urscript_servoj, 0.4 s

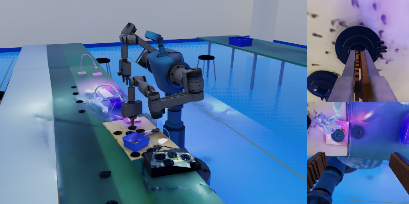R joints 55 73 -98 -53 -95 -100, 315 -160 266, 1 1 -100, 7 -100 -1, 64. L joints -8 96 -84 -81 90 -12, 336 58 37, 0 0 -100, -98 -22 0, 2. Base. Head 0 66. Camera 826 1731 827, -33 -88 -34, -93 36 0
servoj([0.9531, 1.2774, -1.7173, -0.9309, -1.6527, -1.7535]) # right
rq_move(15) # right
servoj([-0.1377, 1.6841, -1.4578, -1.4091, 1.5744, -0.2171]) # left
rq_move(248) # left
set_base([0.000, 0.000, 0.0000])
set_head([0.0010, 1.1508])

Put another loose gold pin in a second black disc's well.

rq_move(21) # right
servoj([-0.1076, 1.6892, -1.4404, -1.3786, 1.5744, -0.2062]) # left
rq_move(255) # left
set_base([0.000, 0.000, 0.0003])
set_head([-0.0006, 1.1499])
